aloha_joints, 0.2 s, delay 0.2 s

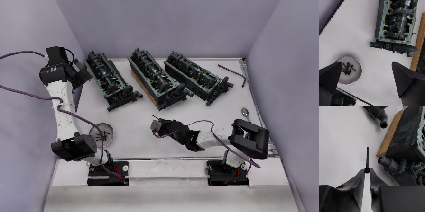R joints 67 90 31 40 19 -36, 227 38 107, 64 70 -31, 69 -35 63, 9. L joints 17 85 106 -73 -5 -25, 318 404 311, 55 26 -80, 63 -75 19, 86. Camera -169 40 963, 49 0 -87, -1 -100 -1
[0.298, 1.491, 1.844, -1.273, -0.079, -0.429, 0.99, 1.166, 1.564, 0.537, 0.704, 0.324, -0.635, 0.11]

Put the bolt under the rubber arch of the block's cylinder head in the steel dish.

[0.298, 1.491, 1.844, -1.273, -0.079, -0.429, 0.99, 1.190, 1.698, 0.773, 0.549, 0.189, -0.490, 0.00]
